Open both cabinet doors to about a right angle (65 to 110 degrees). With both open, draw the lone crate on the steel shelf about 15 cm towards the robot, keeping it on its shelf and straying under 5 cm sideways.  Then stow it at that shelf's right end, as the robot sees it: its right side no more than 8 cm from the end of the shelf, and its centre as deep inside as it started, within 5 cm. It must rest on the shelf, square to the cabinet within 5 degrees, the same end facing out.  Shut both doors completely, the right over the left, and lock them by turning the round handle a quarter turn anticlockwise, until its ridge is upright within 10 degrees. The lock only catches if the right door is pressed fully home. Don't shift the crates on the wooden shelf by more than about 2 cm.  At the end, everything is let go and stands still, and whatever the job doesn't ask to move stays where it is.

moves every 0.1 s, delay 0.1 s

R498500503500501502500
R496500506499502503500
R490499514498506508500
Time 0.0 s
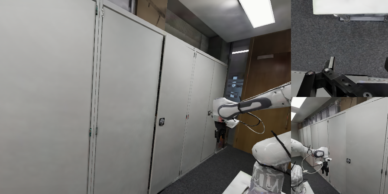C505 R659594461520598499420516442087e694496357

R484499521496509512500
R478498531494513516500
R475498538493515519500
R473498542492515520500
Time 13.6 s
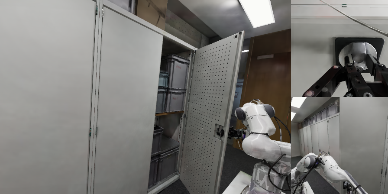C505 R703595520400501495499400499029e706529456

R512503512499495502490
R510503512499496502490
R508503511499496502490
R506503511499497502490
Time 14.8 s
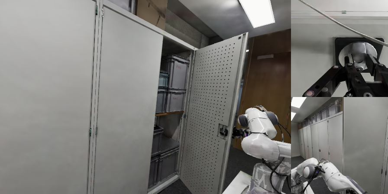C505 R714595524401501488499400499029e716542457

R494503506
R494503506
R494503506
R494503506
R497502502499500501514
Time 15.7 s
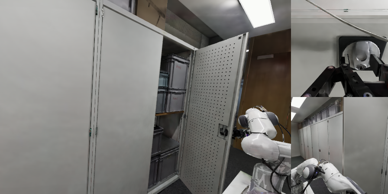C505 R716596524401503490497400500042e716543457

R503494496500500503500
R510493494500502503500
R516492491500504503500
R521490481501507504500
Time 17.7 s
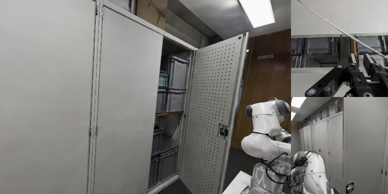C505 R724600487402503522498400505019e714519443

R446480480505506503489
R441481478505506502492e469456467
R451480482505505502500e474462470
R447479484506505502493
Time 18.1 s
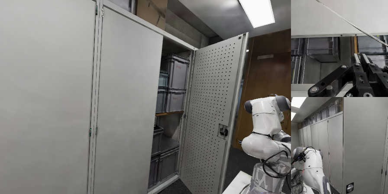C505 R713600483404503526498400505008e708511439

R444479486506505503493
R439480486505504502493
R434481490505504502500
R432481494505504502500
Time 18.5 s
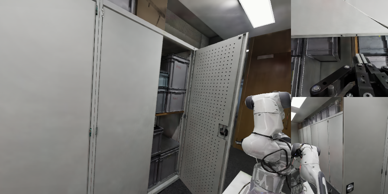C505 R702600479405504530497400505001e702504433

R431480498506504503500
R447480500506504503500
R448481501505504504499
R447482503505505504499
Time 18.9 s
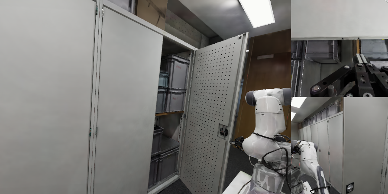C505 R688600478405506531496400505001e696497426

R441483505504505504498
R449482504504503504498
R446481503504503504498
R444482504503503504498
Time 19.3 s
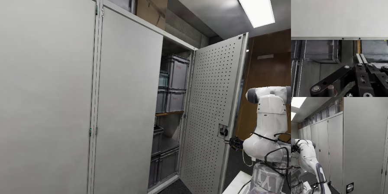C505 R677600480406506533495400504001e692494421

R439482505503503504499
R448482502502502505499
R447482501502502505498
R446483501502503505498
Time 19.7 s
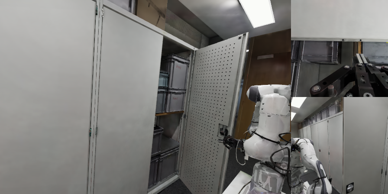C505 R665600482406507534494400503001e688491416

R441484502502503504499
R450484499501502504498
R448484498501502504498
R447484499501503505499
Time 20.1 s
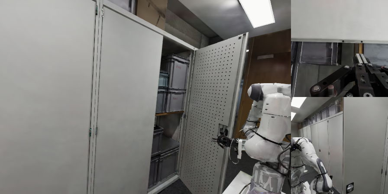C505 R654600484407508536493400503001e685490412

R441485499501503505499
R451486496501502505499
R450487495501501504499
R449487497501502504499
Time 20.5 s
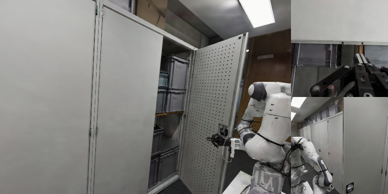C505 R642600486408508537493400503001e682489409

R443487498502502503499
R453488495502501503498
R453489498502500503498
R455489504502501503498
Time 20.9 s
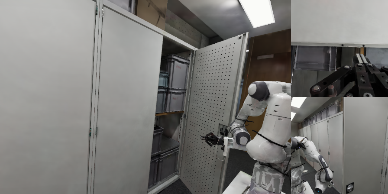C505 R630600488408508538493400504001e679488407

R452490507502501503499
R451492514502500503498
R452493521502499502498
R455496527
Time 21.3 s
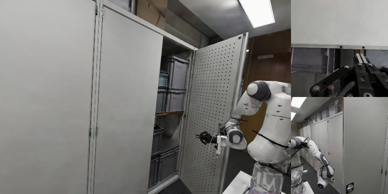C505 R619598492408508540493400503001e676488408

R457499531
R457501533499498503498
R457503535499498503499
R466503525499498503498
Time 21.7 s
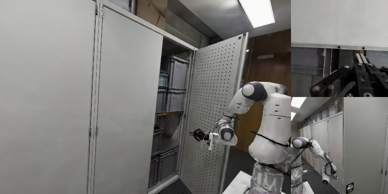C505 R609597502408508539493400502001e671490414

R466504525499498502498
R465503527
R462501532
R467500523499499503498
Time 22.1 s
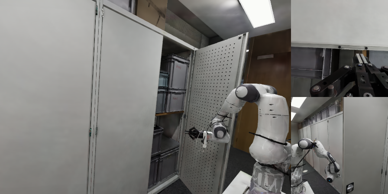C505 R602598511408508538492400502001e667493421

R465501524499498503498
R464502526499498502499
R461502531
R466501524
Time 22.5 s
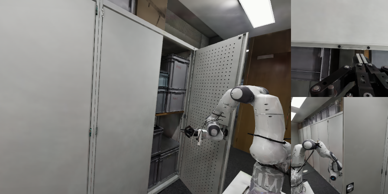C505 R594599520407509536492400502001e664496427

R464501524499499503498
R463502526499499503498
R460501531499499503498
R466501523
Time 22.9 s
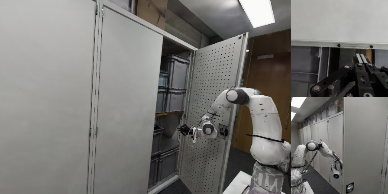C505 R587599529407509536491400502001e660499432

R464501525499498502498
R463502527
R460501531
R465501523499498502498
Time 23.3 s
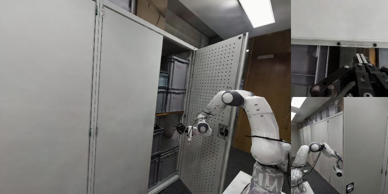C505 R580599538407509535491400503001e656504438

R463502524499498503498
R462502526499498503498
R458502531500498502498
R464502523
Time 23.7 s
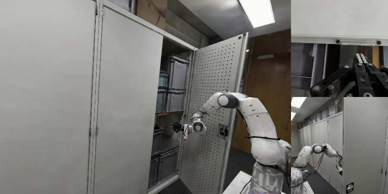C505 R573600547406510534491400503001e653509443

R462502523500498502498
R460502525499497502498
R459502527499497502498
R463502521499497502498
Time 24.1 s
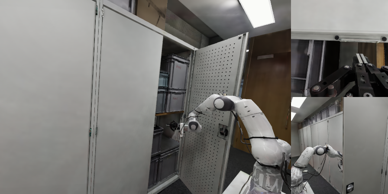C505 R566600556406510534491400503001e649515447

R464503518500497502498
R467503514500496501498
R469502512500496501498
R471502509499496501498
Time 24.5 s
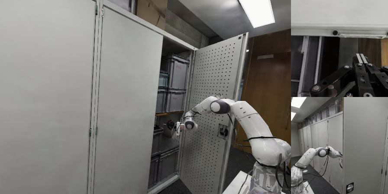C505 R560600564406509534491400503001e646521451

R473502505499496501498
R474502502500496501498
R477502498500497501498
R478501497500497501498
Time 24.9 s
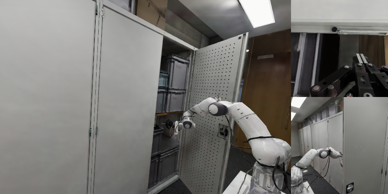C505 R557601568406509533491400503001e645526454

R478501497499496501498
R478500497499496501498
R478500497499496501498
R479501495500497501498
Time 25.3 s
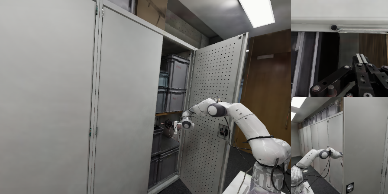C505 R555601570406509533492400503001e644528455

R481501493500497501498
R482501491500497501498
R483500490500497501498
R483500490500497501498
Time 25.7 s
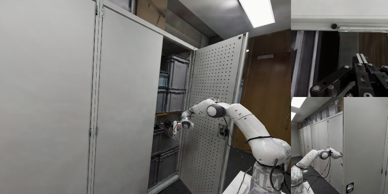C505 R555601572406509533491400503001e643529455

R483499489500497501498
R485499490499497501498
R491499494
R497499498
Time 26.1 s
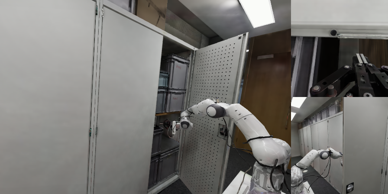C505 R550601569405509531492400503001e642530455

R502500501
R504500501
R502499500
hold
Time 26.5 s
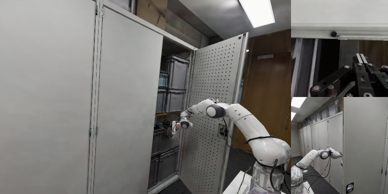C505 R550601569405509531492400504001e642530455

hold
hold
hold
R495500501
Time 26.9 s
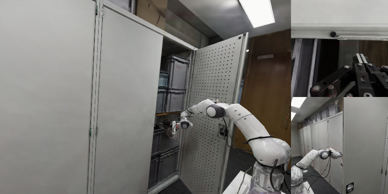C505 R550601569405509530492400503001e642530455

R490501503
R477502507501499500498
R466504511
R457506515
R452508518501500498498
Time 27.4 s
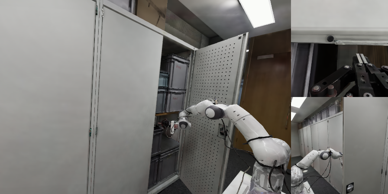C505 R544600569404507528493400503001e639533456

R464507517
R471506516
R475505513501500499498
R479505506
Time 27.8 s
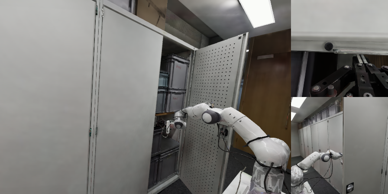C505 R534602572404508528493400502001e635542457

R484505501500499498498
R491504496
R496503493
R502502490
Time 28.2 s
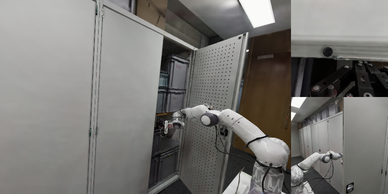C505 R529602572404507527493400502001e633546457

R507502487500499498498
R514501480
R520498474
R526496466501498499498
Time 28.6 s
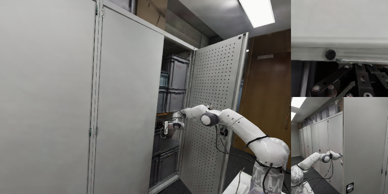C505 R530604570404508526493400503001e633544457

R530494459
R533494452502498499498
R535493447502498499498
R529492452
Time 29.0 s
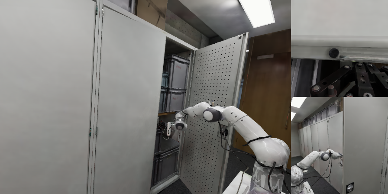C505 R536605563403509523492400503001e636536455

R528491449501499500498
R528491447501499500498
R527491448
R528491445502498501498
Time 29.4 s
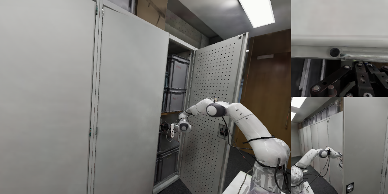C505 R542605552403510521491400503001e639526451

R528491443502498501498
R526491444502497501498
R525491442502496500498
R524491440503495500498
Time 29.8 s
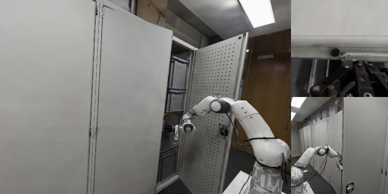C505 R548605541402509519492400504001e643518447

R523491440503494499498
R522491438503493499498
R522491436503492499498
R520491438503492500498
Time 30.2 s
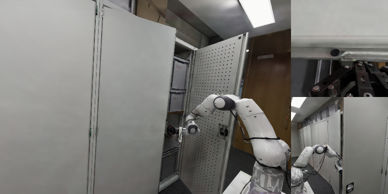C505 R554605528401509514492400503001e646512442

R519491437503492500498
R518492436503492500498
R517492438503492499498
R516492437503492499498
